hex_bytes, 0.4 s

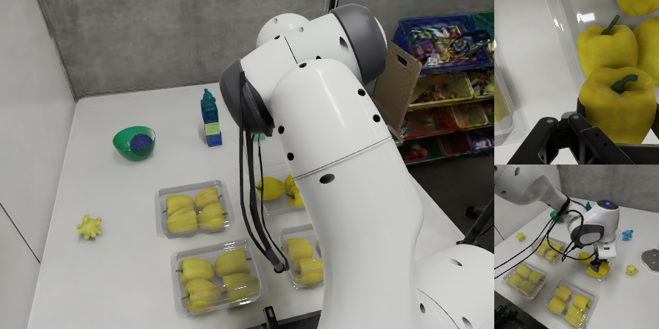R 213 746 784, -1 100 1, 1 -1 100, 62. Camera 860, 0 66 75, 100 0 0

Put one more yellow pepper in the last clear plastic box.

A3D7C97998038116C39B1
